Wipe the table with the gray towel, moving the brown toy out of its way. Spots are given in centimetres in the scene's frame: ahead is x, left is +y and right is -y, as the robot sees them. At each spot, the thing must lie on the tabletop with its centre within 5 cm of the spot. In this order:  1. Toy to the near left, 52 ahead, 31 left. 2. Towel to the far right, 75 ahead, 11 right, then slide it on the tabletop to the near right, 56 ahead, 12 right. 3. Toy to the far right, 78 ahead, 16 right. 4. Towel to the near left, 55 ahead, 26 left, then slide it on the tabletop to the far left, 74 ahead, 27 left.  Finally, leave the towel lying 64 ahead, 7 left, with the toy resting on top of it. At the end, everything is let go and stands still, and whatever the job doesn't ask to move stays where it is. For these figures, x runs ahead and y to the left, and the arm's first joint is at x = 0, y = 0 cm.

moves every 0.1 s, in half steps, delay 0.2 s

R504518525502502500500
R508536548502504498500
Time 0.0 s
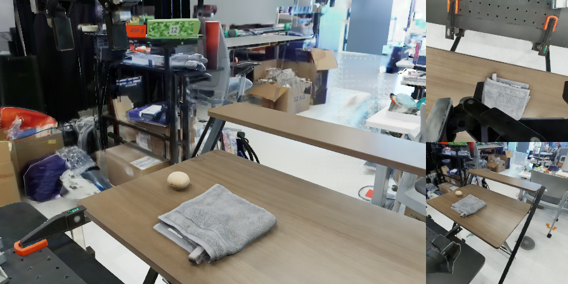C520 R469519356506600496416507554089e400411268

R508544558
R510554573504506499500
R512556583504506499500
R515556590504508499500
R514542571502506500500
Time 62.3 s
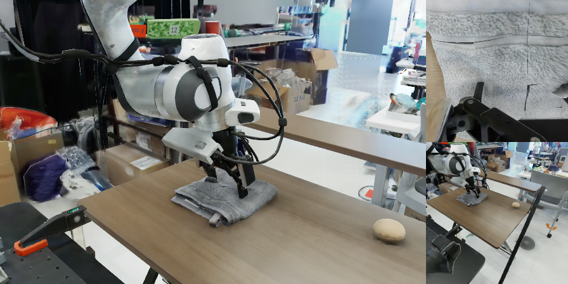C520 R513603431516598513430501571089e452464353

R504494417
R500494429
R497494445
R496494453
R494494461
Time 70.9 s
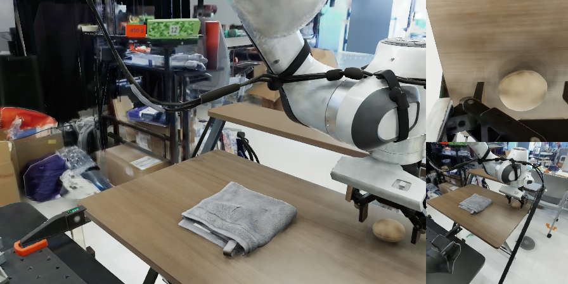C520 R583602392515598515430500572089e485484327

R502500500500498500460
R502500500500498500460
R500502502500500500460
R500502502500500500460
R500502502500500500460
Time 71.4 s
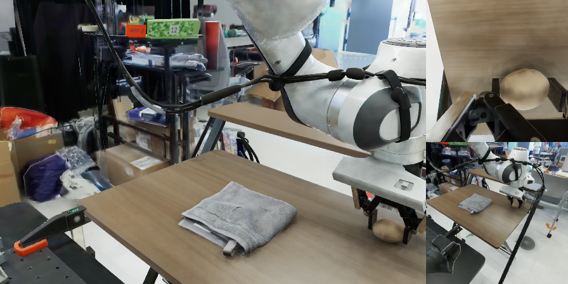C520 R584602392515598515430500571053e485484327

R498500500500500500460
R498500500500500500460
R500500500500500500460
hold
hold
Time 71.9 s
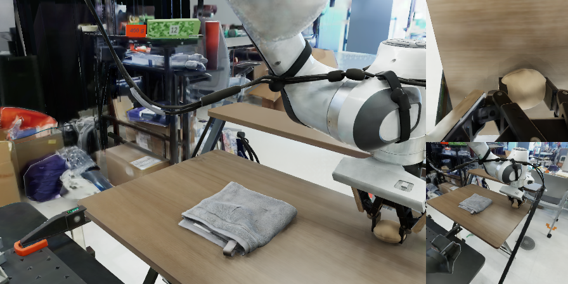C520 R584602392515598515430500571043e485483327

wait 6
R493464495
R486430489
R455400490
R422380491
R393400496
R374426499
R368454498
R368474498496504499490
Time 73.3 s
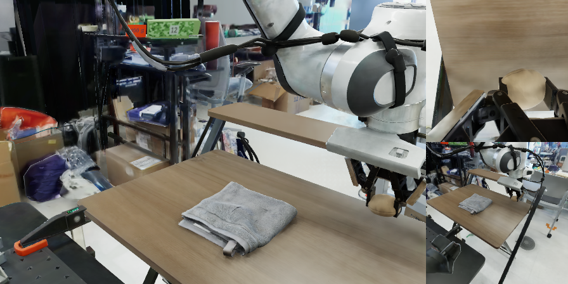C520 R579589395514598516428499570043e483471327

R375482495496506499490
R384482493496506497490
R390478492496508497490
R392474490497508495490
R396474491497508495490
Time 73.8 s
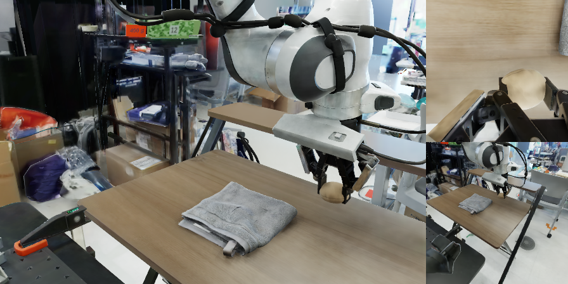C520 R558587401512598516427498569043e475457330

R396474491497508493490
R396474489497508493490
R398474489497506493490
R400476489497506493490
R402476490497506493490
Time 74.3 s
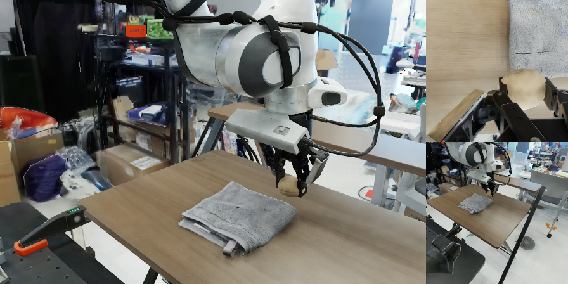C520 R539586406512598516428498569043e467450334

R404478490499508494490
R421496489499508494490
R442512486499508494490
R462520483499508494490
R478522484499506494490
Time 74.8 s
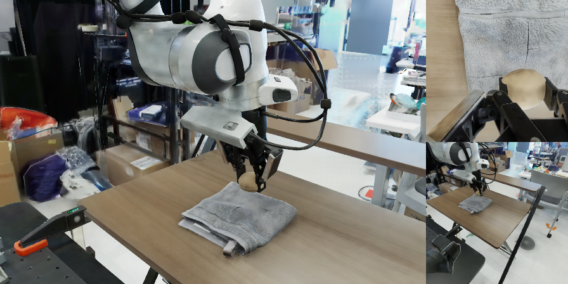C520 R521587410512598515428498569043e459445337

R490518484501506494490
R500520486501506494490
R507518485501506494490
R508518487501506494490
R512516492501508494490
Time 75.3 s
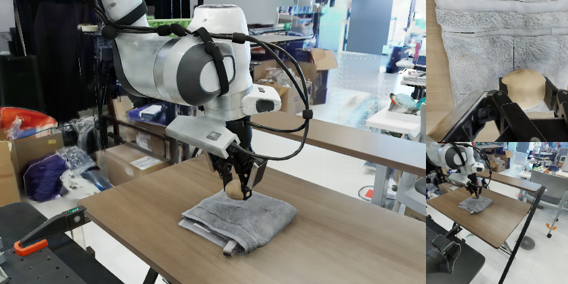C520 R516591410512598514428499569043e458447340

R513516494501508494490
R515516496501506494490
R515514496501506494490
R515510496501506492490
R513504496503506492490
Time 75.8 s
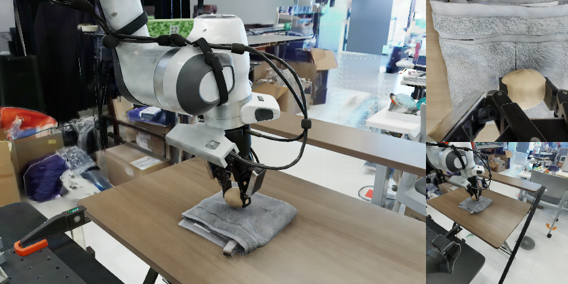C520 R515595410511598513428499569043e458449341

R513500494503506494527
R511498494501506494527
R511498494501506494527
R512498492501506494520
R510498491501504494511
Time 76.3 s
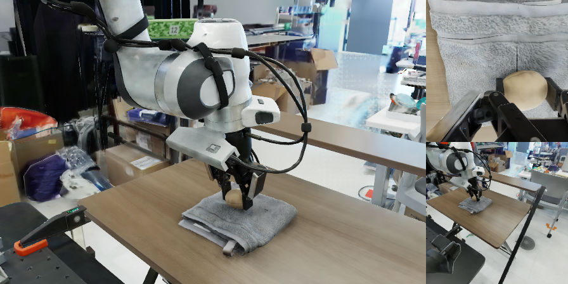C520 R516596410512598514428499570054e459450341

R505500493
R499500492
R495498493
R495498495
R497496495
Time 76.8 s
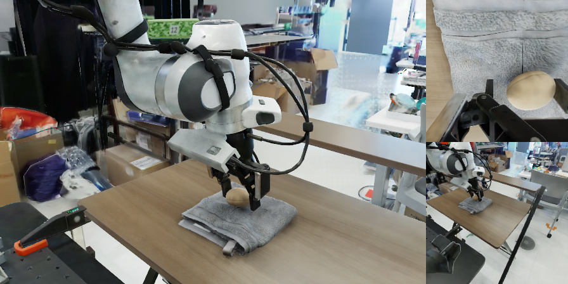C520 R518596410515598514430500571069e458450342

R498496498
R500494498
R500494498
R498494498
R498494500
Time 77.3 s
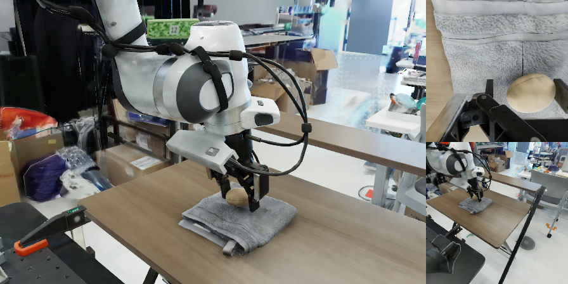C520 R517597409515598514430501571069e458450342

R498494500
R498496498
R498496498
hold
hold
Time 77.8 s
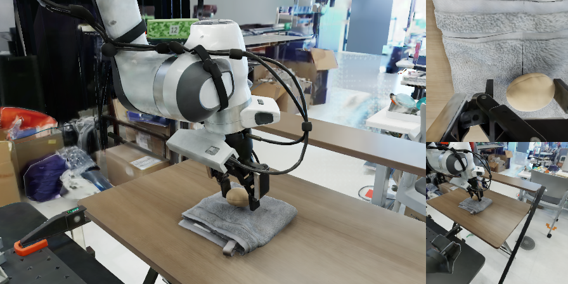C520 R517596409515598514430500571069e458450342

R493464493500500502519
R486428487500500502519
R474388473500500502516
R460362461498500502508
R446364446
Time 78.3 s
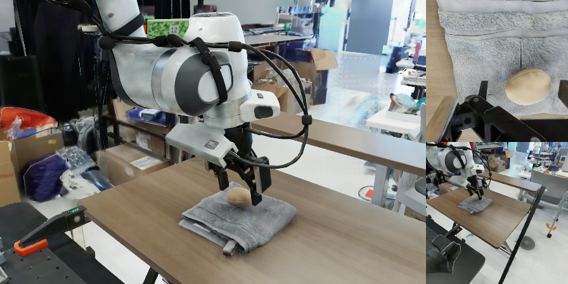C520 R517591409516598515430500571085e456446340

R439376439
R447418451495502505500
R464456463
R481484479
R494502489
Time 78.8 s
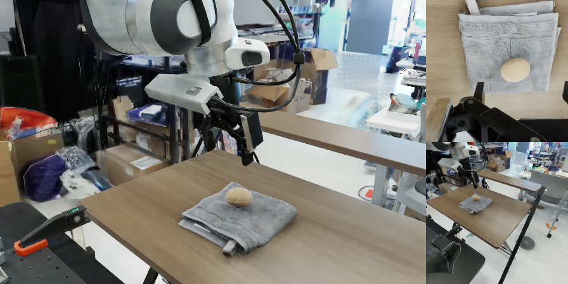C520 R510570403515598516429500571089e448430329

R499506496
R500504502
R501502504
R503502507
R505500507
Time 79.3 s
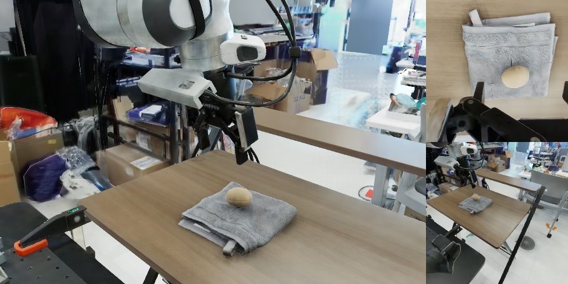C520 R508569400514598514430500571089e446427327

R505500507
R505500507
R505502505
R504504503
R502504502
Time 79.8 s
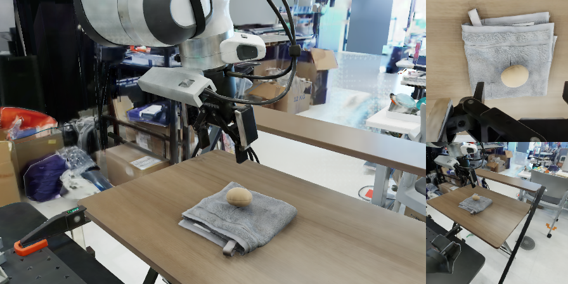C520 R508568401514598514430500571089e446427327

R502506500
R502504500
hold
hold
hold
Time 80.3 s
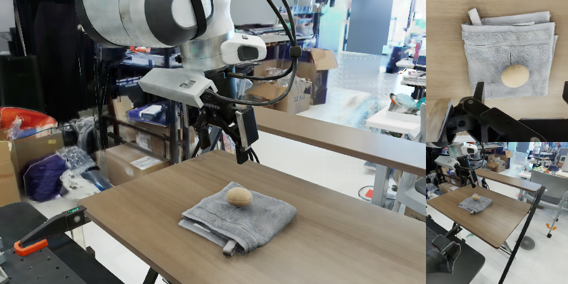C520 R509569401514598513430500571089e446427327

hold
hold
hold
hold
hold
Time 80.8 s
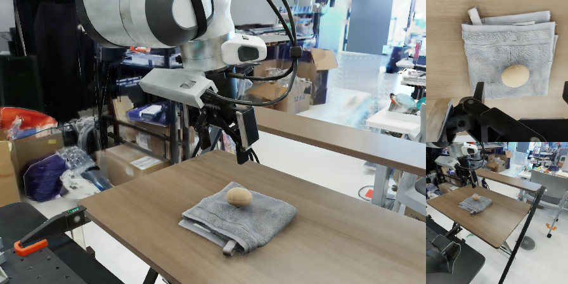C520 R509569401514598514430500571089e447428328

hold
hold
hold
hold
hold
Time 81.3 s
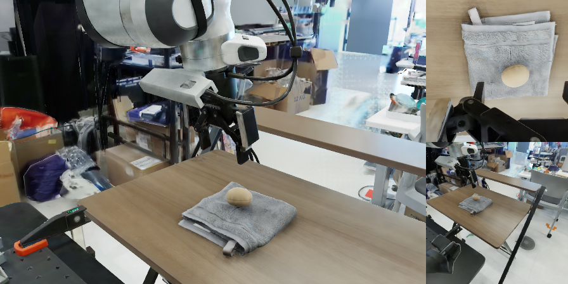C520 R509569401514598514430500571089e447428328

hold
hold
hold
hold
hold
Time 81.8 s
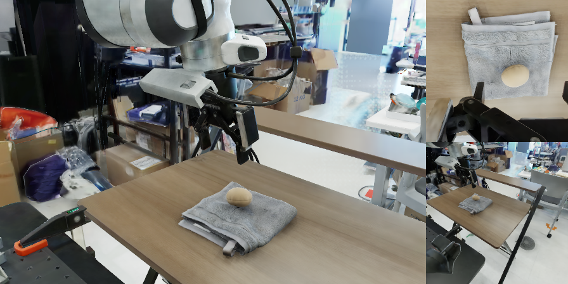C520 R509569401514598514430500571089e447428328

done
